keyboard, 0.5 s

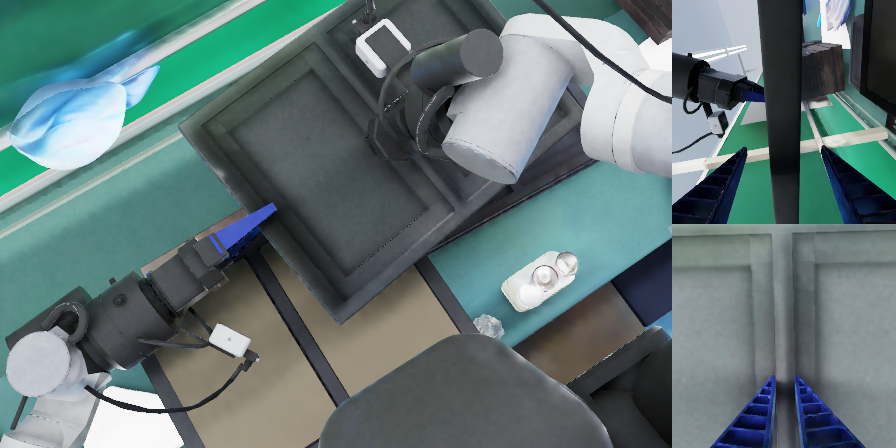R 65 735 338, -32 87 38, 76 0 65, 21. L -78 747 222, 81 0 58, -11 98 15, 74. Camera 1124, 0 96 28, 100 0 0

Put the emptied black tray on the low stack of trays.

R> d21 w16 k1 e1 l1 x16
